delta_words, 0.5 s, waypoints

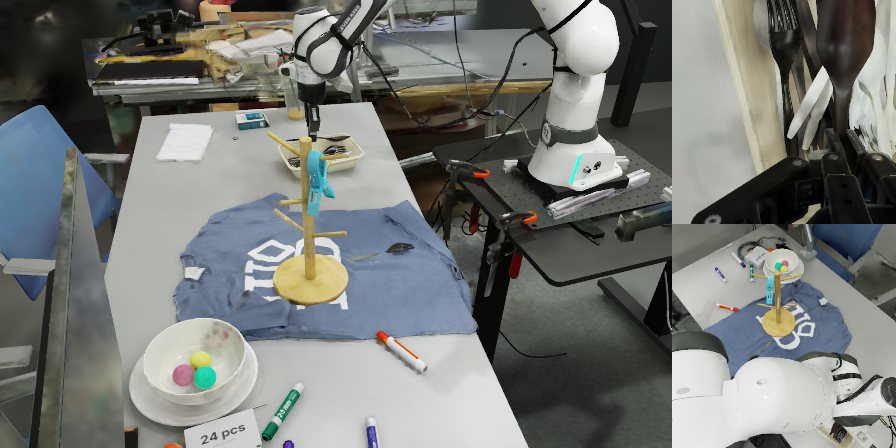R -68 801 1535, -1 100 -1, 19 -1 -98, 8. Camera 892, 0 58 81, 100 0 0

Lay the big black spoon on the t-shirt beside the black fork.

R right 6 up 6 tipaway 1 tipright 1 close 8
